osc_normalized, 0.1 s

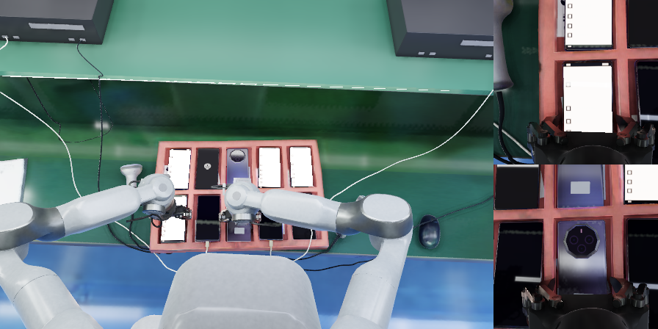R 458 -14 39, 17 6 -98, 7 -100 -5, 85. L 456 199 38, 14 1 -99, 4 -100 0, 87. Camera -6 -39 1314, 47 0 -88, 4 -100 1

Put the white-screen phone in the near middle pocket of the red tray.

[-0.005, 0.004, -0.021, -0.024, 0.003, 0.000, -0.95, -0.001, -0.002, -0.010, 0.000, 0.000, 0.000, -0.94]
